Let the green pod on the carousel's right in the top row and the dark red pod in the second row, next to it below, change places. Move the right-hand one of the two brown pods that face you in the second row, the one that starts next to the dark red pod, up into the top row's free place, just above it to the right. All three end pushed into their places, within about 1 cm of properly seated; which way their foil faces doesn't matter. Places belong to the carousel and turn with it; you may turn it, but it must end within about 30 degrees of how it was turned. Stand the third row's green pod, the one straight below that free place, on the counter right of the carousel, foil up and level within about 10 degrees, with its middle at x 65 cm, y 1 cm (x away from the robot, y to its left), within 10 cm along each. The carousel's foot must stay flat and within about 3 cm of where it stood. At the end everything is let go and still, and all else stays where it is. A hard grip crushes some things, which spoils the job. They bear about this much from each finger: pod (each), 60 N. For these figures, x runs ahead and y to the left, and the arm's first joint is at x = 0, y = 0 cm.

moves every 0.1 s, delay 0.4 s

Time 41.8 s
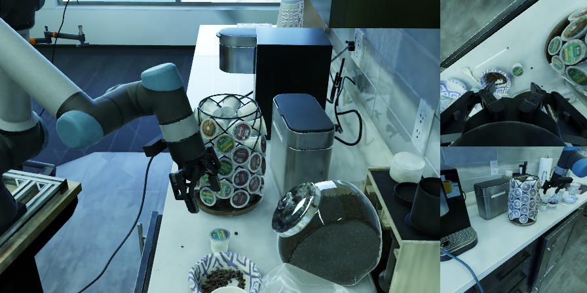C529 R491652459531594483551499586085

hold
hold
hold
hold
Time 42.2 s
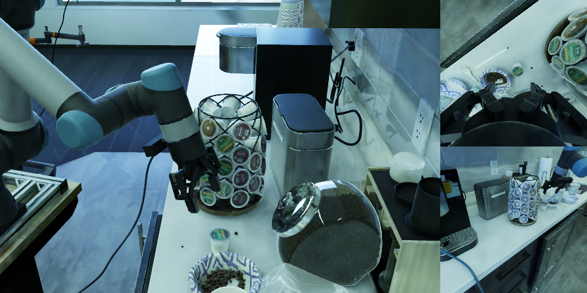C529 R491652459531594483551499586085

hold
hold
hold
hold
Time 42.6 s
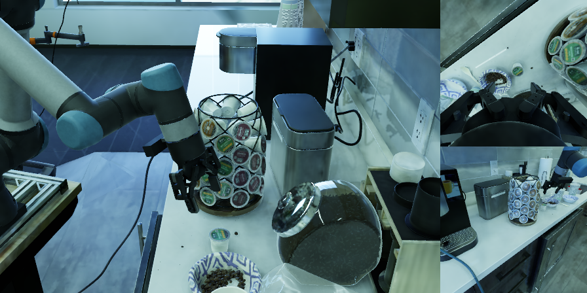C529 R491652459531594483551499586085

done
